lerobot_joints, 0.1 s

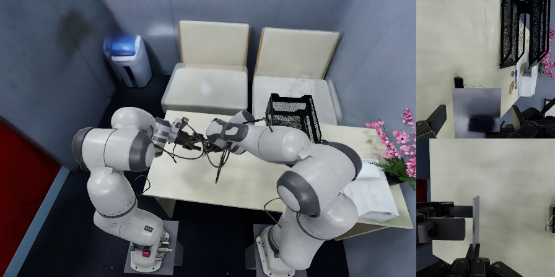R joints 71 0 -36 -142 53 149 -10, 399 39 161, 0 49 -87, -2 -87 -49, 3. L joints -16 11 9 -139 -78 117 54, 443 55 144, -3 -87 -50, -1 -50 87, 88. Camera -145 -3 1163, 53 4 -85, 4 -100 -2
{"right_j1.pos": 71.2, "right_j2.pos": -0.2, "right_j3.pos": -36.5, "right_j4.pos": -142.0, "right_j5.pos": 53.3, "right_j6.pos": 148.9, "right_j7.pos": -10.0, "right_grip.pos": 3, "left_j1.pos": -15.5, "left_j2.pos": 11.1, "left_j3.pos": 9.2, "left_j4.pos": -138.9, "left_j5.pos": -78.2, "left_j6.pos": 116.8, "left_j7.pos": 54.3, "left_grip.pos": 99}

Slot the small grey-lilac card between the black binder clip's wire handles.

{"right_j1.pos": 70.8, "right_j2.pos": -1.6, "right_j3.pos": -36.5, "right_j4.pos": -142.5, "right_j5.pos": 43.9, "right_j6.pos": 148.8, "right_j7.pos": -3.3, "right_grip.pos": 0, "left_j1.pos": -14.7, "left_j2.pos": 10.3, "left_j3.pos": 10.1, "left_j4.pos": -139.2, "left_j5.pos": -76.4, "left_j6.pos": 115.7, "left_j7.pos": 53.9, "left_grip.pos": 100}
